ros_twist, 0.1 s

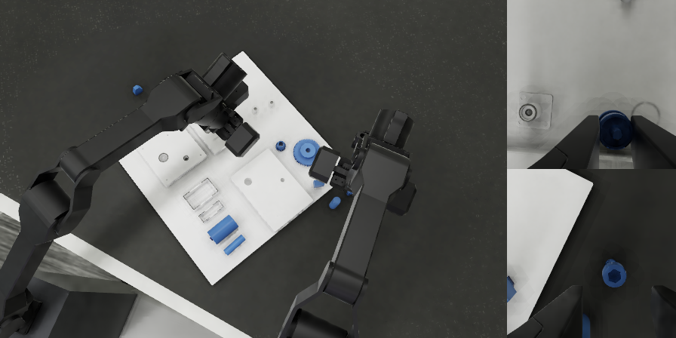R 457 -290 78, 18 -1 -98, -8 -100 0, 27. L 510 0 52, 33 -16 -93, -44 -90 0, 10. Camera 185 -180 897, 27 11 -96, 34 -94 -1

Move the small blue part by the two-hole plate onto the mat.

right_twist: {linear: {x: 0.000, y: 0.000, z: 0.000}, angular: {x: 0.00, y: 0.00, z: 0.00}}
right_gripper: {position: 0.028}
left_twist: {linear: {x: 0.108, y: 0.475, z: 0.005}, angular: {x: 0.06, y: -0.02, z: 0.85}}
left_gripper: {position: 0.004}
